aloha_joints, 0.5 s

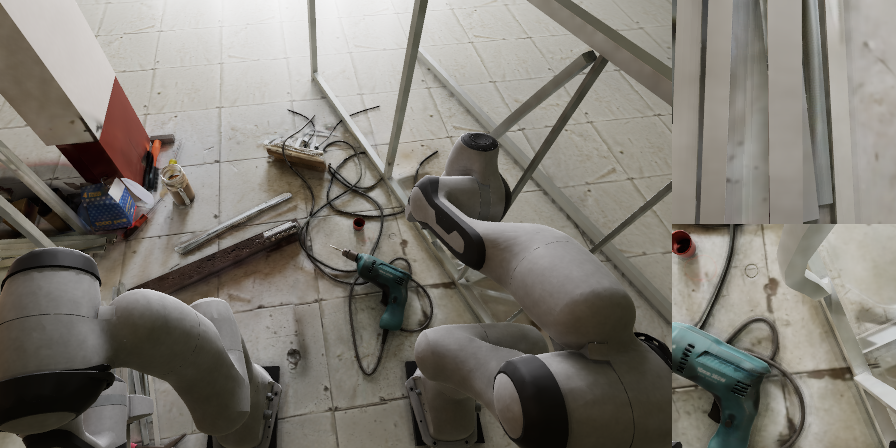R joints 1 -38 0 -159 1 119 45, 323 -253 313, -3 2 -100, 0 -100 -2, 78. L joints 106 8 -3 -167 1 163 132, -65 543 58, 5 -19 -98, 26 -95 19, 11. Camera -186 38 1127, 54 -3 -84, -4 -100 1
[1.855, 0.137, -0.050, -2.907, 0.016, 2.845, 2.309, 0.14, 0.014, -0.661, 0.000, -2.776, 0.018, 2.082, 0.791, 1.00]

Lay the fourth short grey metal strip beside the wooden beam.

[1.643, 0.034, -0.316, -2.937, -0.044, 2.839, 2.411, 0.00, 0.014, -0.661, 0.000, -2.776, 0.018, 2.082, 0.791, 1.00]
